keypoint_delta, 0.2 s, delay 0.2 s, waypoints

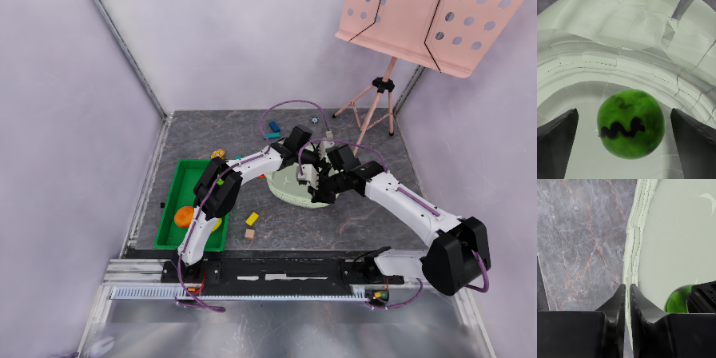R 129 729 331, -64 76 8, 14 1 99, 4. L 197 743 436, 90 42 -12, -2 -25 -97, 85. Camera 855, -3 87 49, 100 3 0

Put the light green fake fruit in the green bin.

R500500500501500505500500496 L504525497489504483495516489
